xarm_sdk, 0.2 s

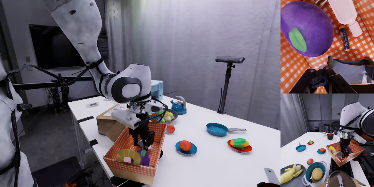R 407 14 68, -3 0 -100, -10 99 0, 58. Camera 117 -400 446, 56 78 -27, 80 -59 -4
arm.set_servo_cartesian([406.9, 14.2, 68.2, 179.9, -1.5, -174.2])
arm.set_gripper_position(561)

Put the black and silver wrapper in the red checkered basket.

arm.set_servo_cartesian([423.6, 15.8, 63.3, 179.8, -0.4, -174.2])
arm.set_gripper_position(169)
